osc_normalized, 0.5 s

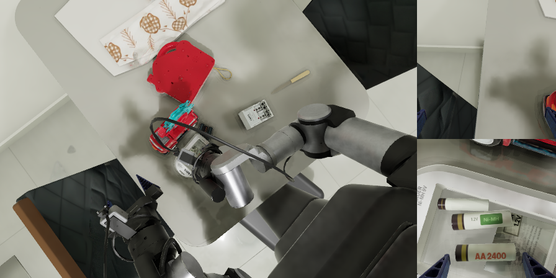R 342 35 20, 39 12 -91, 28 -96 0, 63. L 446 225 206, 83 -10 -54, -14 -99 -2, 103. Camera 340 -9 842, 2 -4 -100, -77 -63 0

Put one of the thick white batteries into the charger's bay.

[0.010, 0.007, -0.034, -0.001, -0.002, 0.002, -0.20, 0.000, 0.000, 0.000, 0.000, 0.000, 0.000, -1.00]
